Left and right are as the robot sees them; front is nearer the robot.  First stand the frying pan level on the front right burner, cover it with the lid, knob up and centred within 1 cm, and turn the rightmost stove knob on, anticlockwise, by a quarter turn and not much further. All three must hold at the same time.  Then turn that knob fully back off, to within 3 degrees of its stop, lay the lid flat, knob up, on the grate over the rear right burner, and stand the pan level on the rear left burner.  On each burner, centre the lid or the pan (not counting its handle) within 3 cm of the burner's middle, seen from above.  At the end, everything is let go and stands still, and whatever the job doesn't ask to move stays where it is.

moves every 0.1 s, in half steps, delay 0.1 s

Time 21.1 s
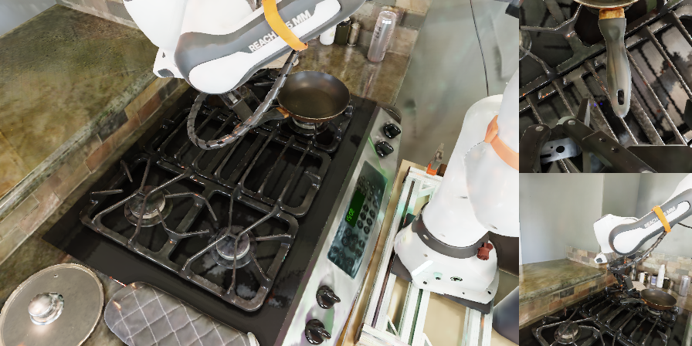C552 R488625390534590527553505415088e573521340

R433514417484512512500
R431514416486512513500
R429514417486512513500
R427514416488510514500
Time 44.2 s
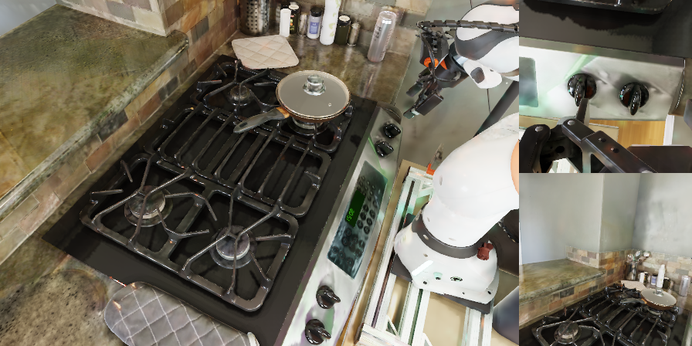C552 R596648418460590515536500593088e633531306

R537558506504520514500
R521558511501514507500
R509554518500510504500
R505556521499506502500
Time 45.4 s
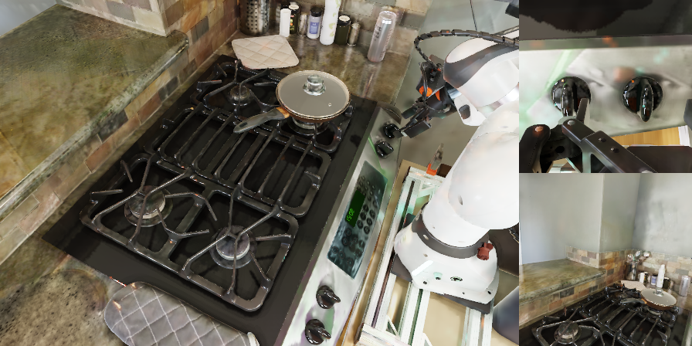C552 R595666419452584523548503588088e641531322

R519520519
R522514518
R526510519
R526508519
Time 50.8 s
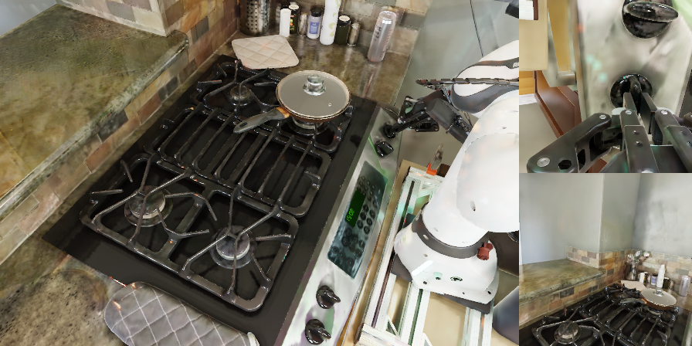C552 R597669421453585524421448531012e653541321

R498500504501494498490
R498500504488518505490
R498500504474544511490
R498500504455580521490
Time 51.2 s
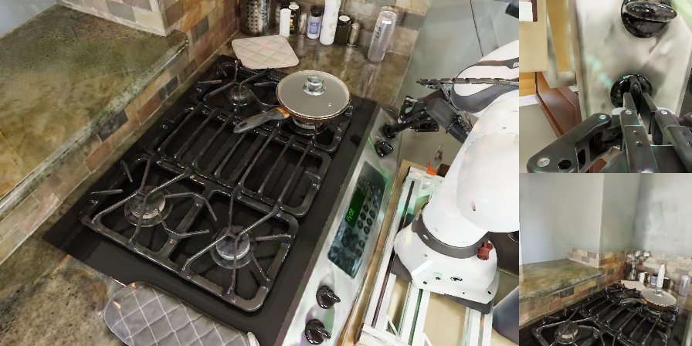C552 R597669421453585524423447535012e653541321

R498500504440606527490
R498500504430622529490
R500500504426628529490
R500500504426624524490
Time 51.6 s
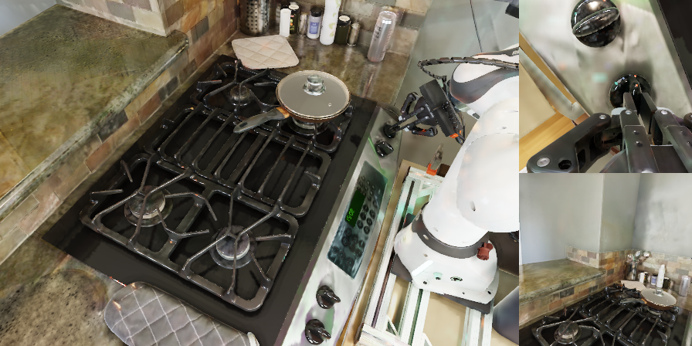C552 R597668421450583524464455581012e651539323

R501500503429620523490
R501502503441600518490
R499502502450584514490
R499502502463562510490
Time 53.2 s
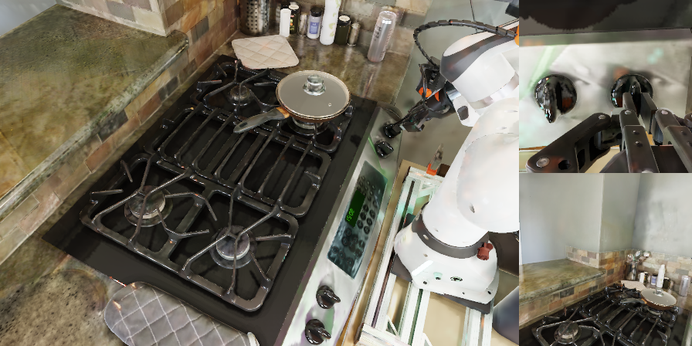C552 R597668422451584524549504587018e642531328

R522454489500498500540
R525430484499494497540
R525414479498490495534
R509408482496484491525
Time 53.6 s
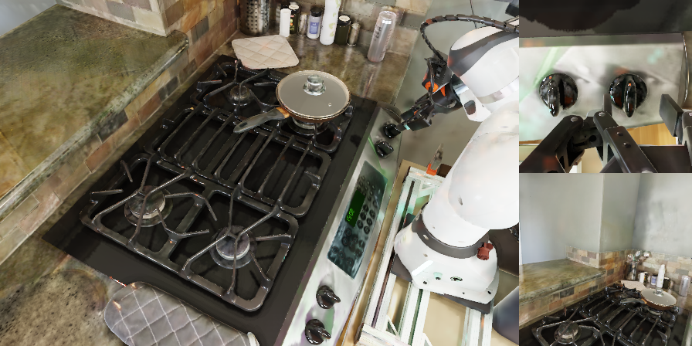C552 R599662421451584524547503588054e639530321

R496406486495478488516
R479408493495472484507
R471412496494468481500
R465416497492466480500
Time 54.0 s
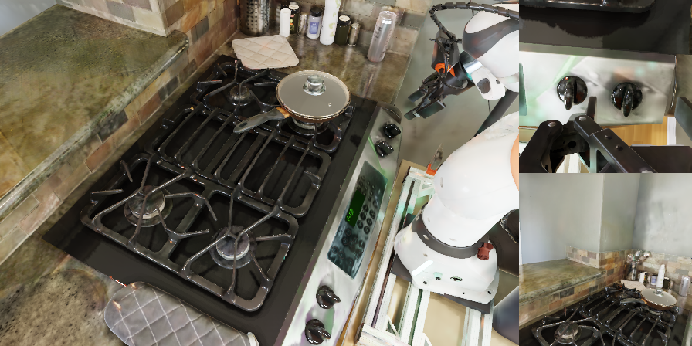C552 R597649421452586518536500593075e633530309

R465418497493464478500
R465422497492464477500e480490499
R462424500493464476500e481486510
R453428502493462476500
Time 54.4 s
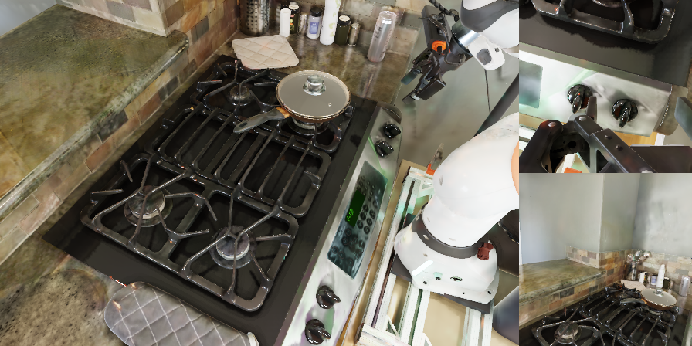C552 R591636421457590509518498598075e632530306

R446434503493460474500
R438442506495460475500
R435448506496458473500
R434460508497458471500
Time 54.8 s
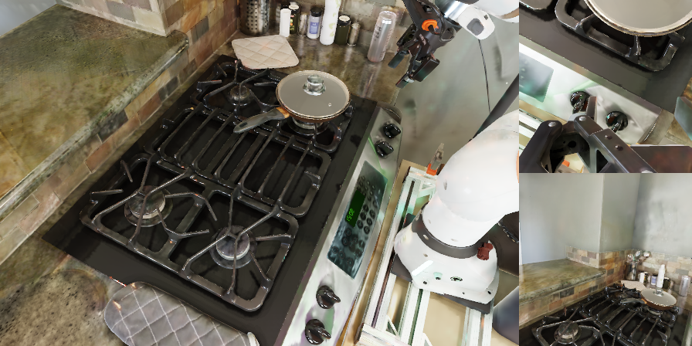C552 R581625422463593502497497600075e631529309

R431470511498458470500
R429482514501458469500
R428490516501458469500
R425498517503458470500
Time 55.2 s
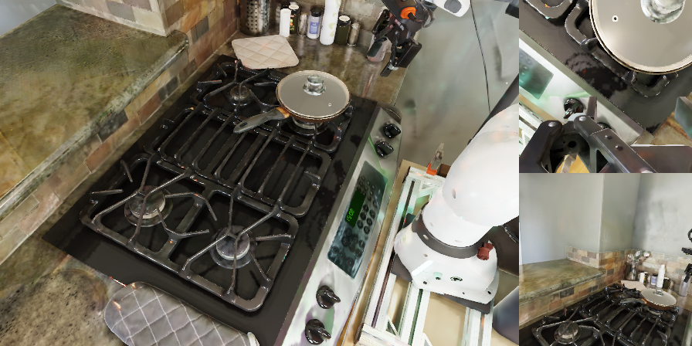C552 R568619423472596498477495597075e630526316

R425502517503458470500
R424504519504458471500
R423506520504460471500
R423508522504460471500e407468564
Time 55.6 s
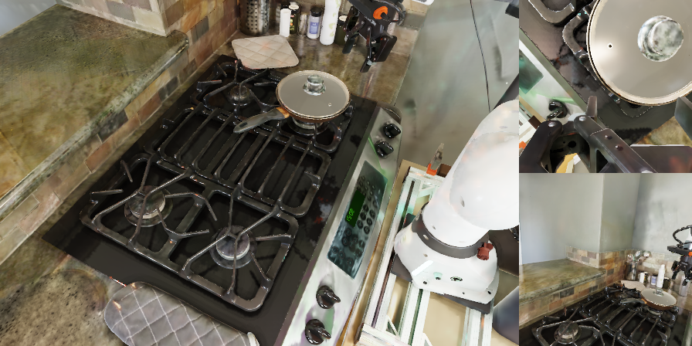C552 R554618425482598498458494590075e624522325

R422510524506460472500
R424526523505460473500
R426542524504462475500
R448560522504472480500
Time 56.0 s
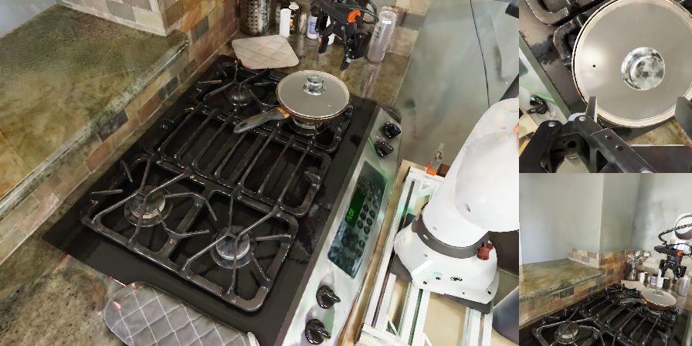C552 R542619426491600499441496581075e614519332

R465568522502480483500
R481568519503486486500
R490550515501490489500
R494542511502494492500
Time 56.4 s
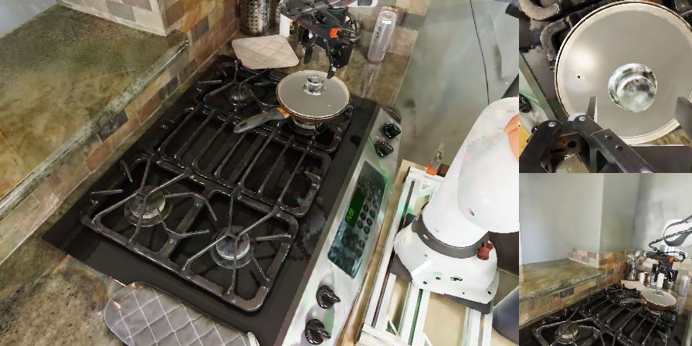C552 R536627428497600500434498575075e605518338

R497536505501494494500
R498536504500496496500
R499536502500496496500
R500536500
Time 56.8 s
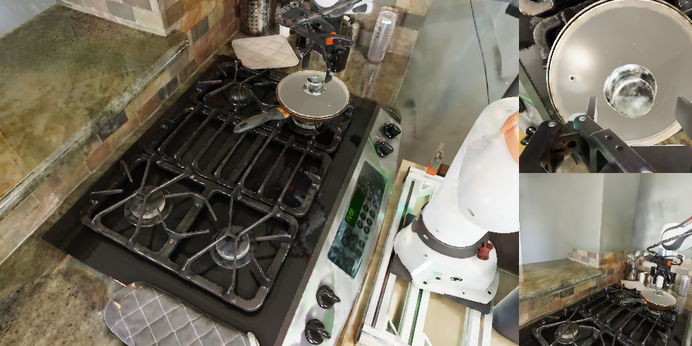C552 R536630429498600500433499575075e602517340

R501536498
R501536498
R501536498
R501530498
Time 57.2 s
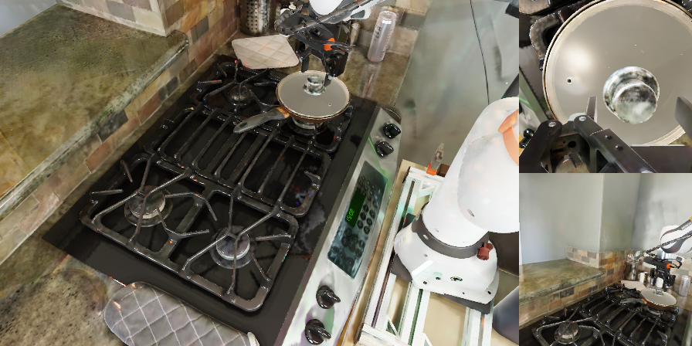C552 R535633429499600501433499575075e600517341

R501524498
R499518497
R499516497
R499514497
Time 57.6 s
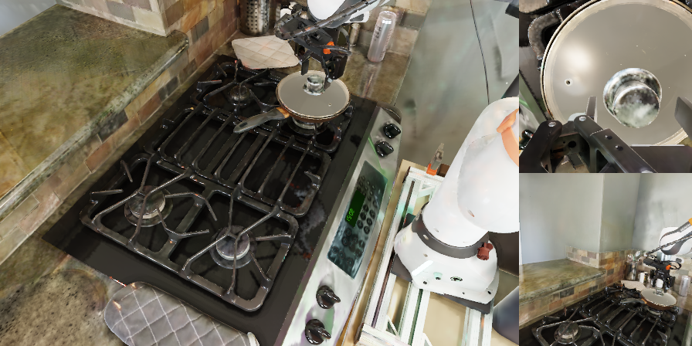C552 R536635429500600501433499574075e599517342

R499510497
R499506497
hold
hold
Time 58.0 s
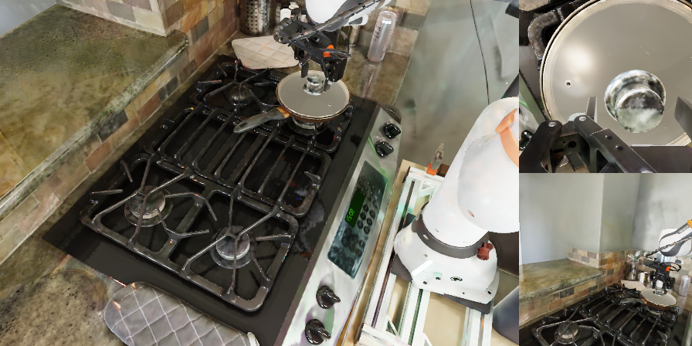C552 R536637429500600500432500574075e598518342

hold
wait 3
R498498499500500500460
R498498499500500500460
R498498499500500500460
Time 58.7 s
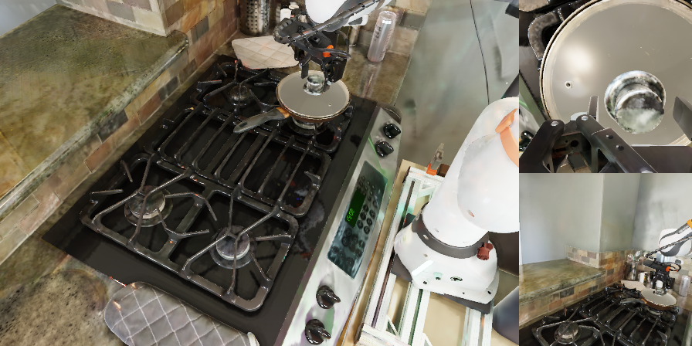C552 R536637429500600500432500574067e598518342

R500498500500500500460
R500498500500500500460
R500498500500500500460
R500498500500500500460
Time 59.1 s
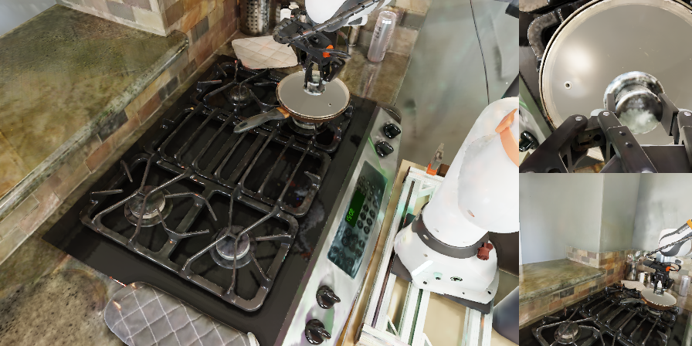C552 R535637429500600500432500573044e598518342

R500498500500500500460
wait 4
R500474500500498500490
R500452500500494500490
R482434509500484500490
R463420519500474500490
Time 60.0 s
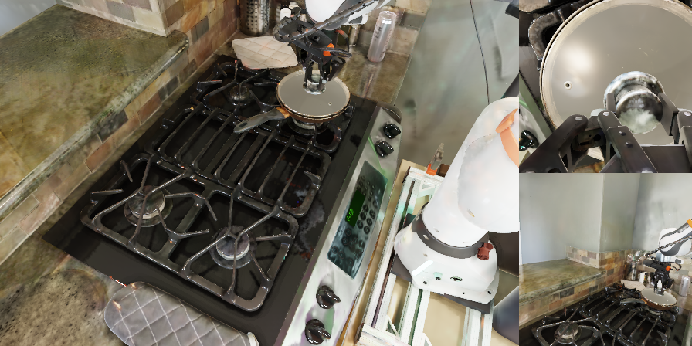C552 R535636429500600500431500573044e598518342

R441436530500464500490
R424458537499456497490
R416480544499454497490
R411498552498452495490
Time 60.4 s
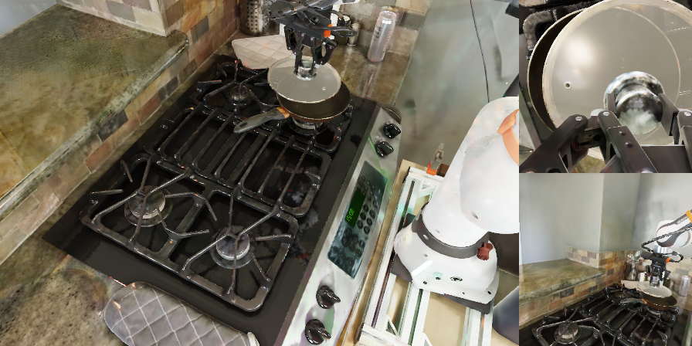C552 R527627431497600501419497559044e597518343

R410506559499452493490
R411506561500452491490
R410504563500452491490
R410502563499452493490
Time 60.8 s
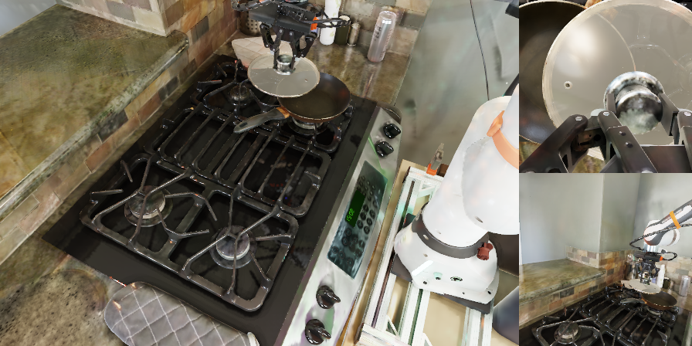C552 R514627437497600501407497537044e585519348

R409500560499452493490
R409500560498452495490
R407502559498450495490
R406506559498450495490
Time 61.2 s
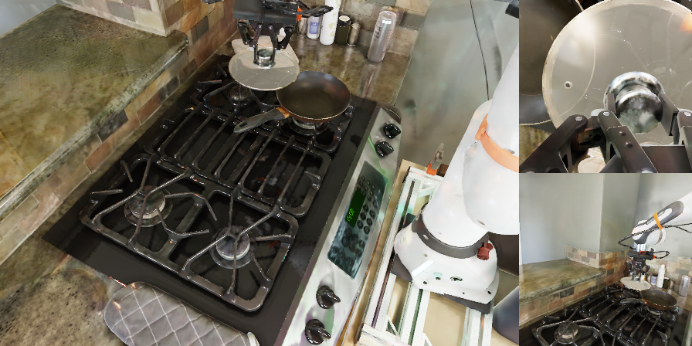C552 R501627444497600501401497513044e573523353

R411522557499450493490
R419536554498452495490
R444534545498466495490
R464542538498474495490
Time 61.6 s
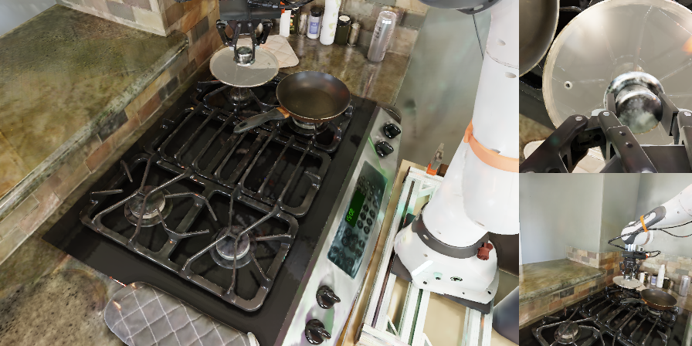C552 R488630449498600501401498488044e562529358

R477544531497478496490
R482542525496480498490
R484534521498484499490
R487530520500488500490
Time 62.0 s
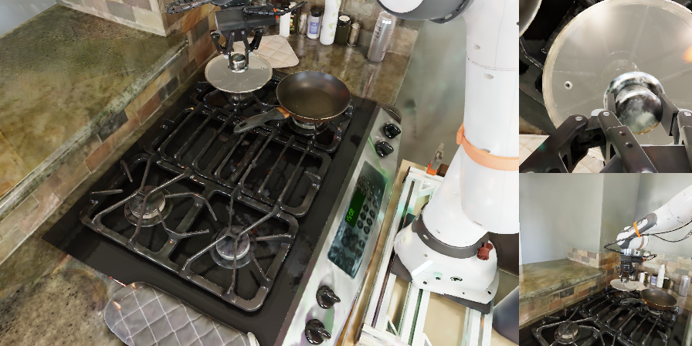C552 R485637452500600499403500477044e556534362

R490526519502492501490
R491524518502494501490
R493522517
R494520515501494503490
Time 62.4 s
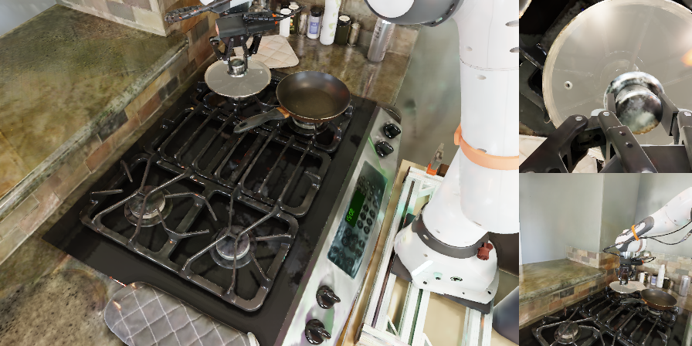C552 R484641452501600499404501472044e554536363

R494520515
R495520513
R496516512
R496512512
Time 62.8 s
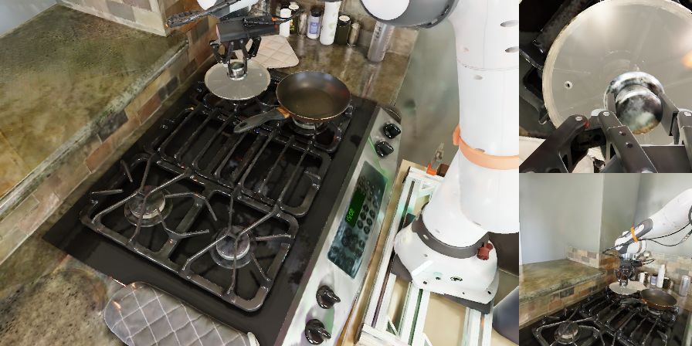C552 R484644453501600500404501470044e553537364

R497508510
R497504510
R497502510
R499502511
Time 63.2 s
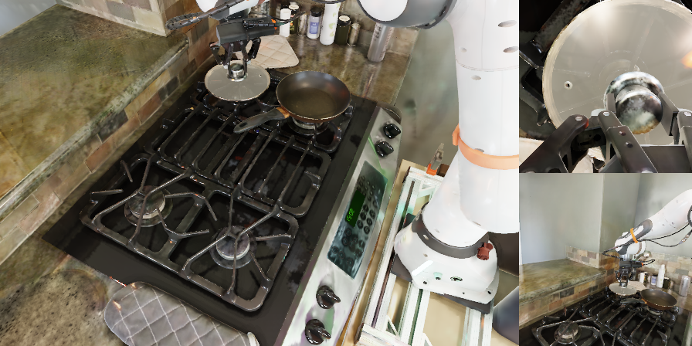C552 R483645453501600500405501470044e553537364

R500502509
R501502507
R498500504
hold
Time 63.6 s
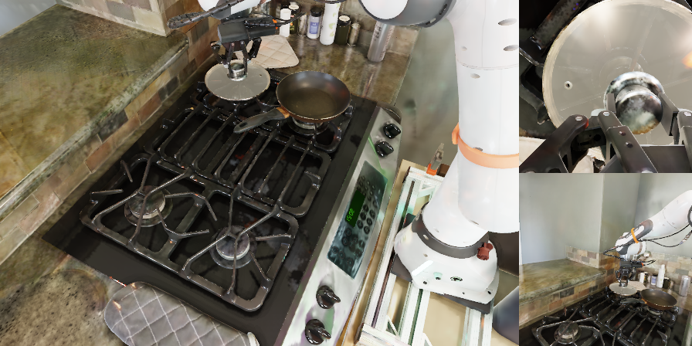C552 R484645454500600500405499470044e553537365

hold
hold
hold
hold
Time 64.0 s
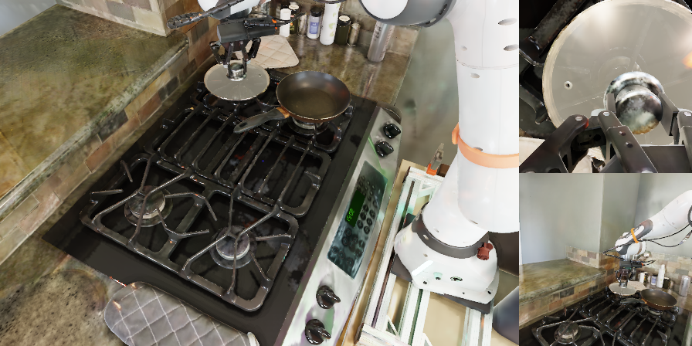C552 R483645454499600500405499470044e553537365

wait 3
R502500501501498498540
R502498501501498498540
R504480497496486495540
R508464493492472494537
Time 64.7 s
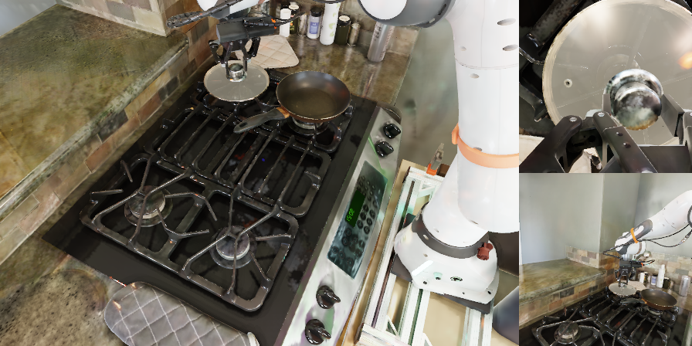C552 R482644454499600500405499469055e553537365

R513452489488458489528
R516442486486452488519
R518442483484448487510
R518446478485448485500
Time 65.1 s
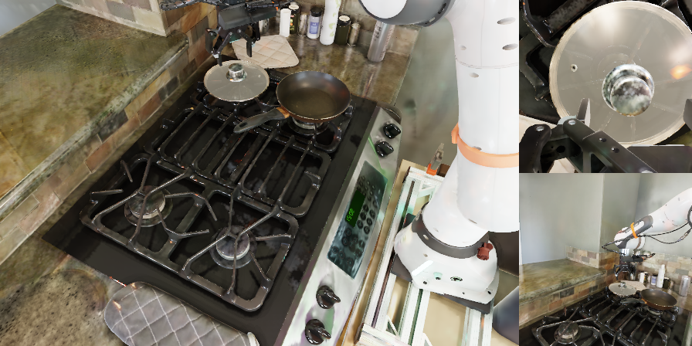C552 R483636454502600496413500451088e553537366

R522456471486448484500
R524464467489446483500
R526476459490446481500
R530484452490446481500
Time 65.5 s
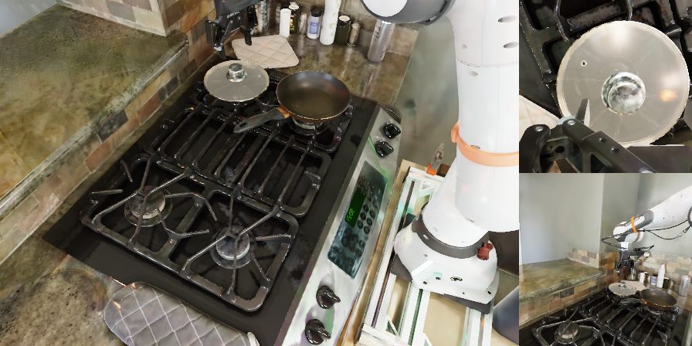C552 R484629451511599492429502430088e554537366

R535492446492448480500
R538498441493448478500
R542502434496448478500
R547506425496446478500
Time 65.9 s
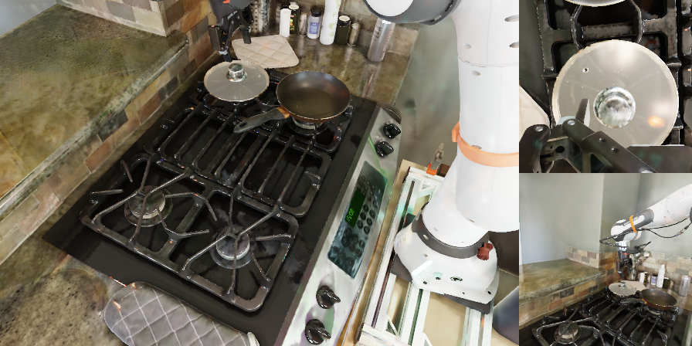C552 R487627446521598494450505414088e554536365

R549508420496446478500
R552508419496446478500
R554508420496446478500
R553508422498446478500
